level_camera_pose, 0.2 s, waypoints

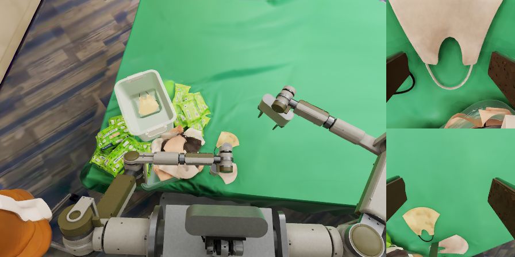R 356 1131 462, 0 100 0, 71 0 -71, 84. L 113 1253 270, -3 100 1, -49 0 -87, 83. Camera 1278, -1 94 35, 100 1 0
R589783365500600500571500429084 L528813318497600501451500413083

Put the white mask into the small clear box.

R589783365501600501571500429084 L528814317498600501450499413084
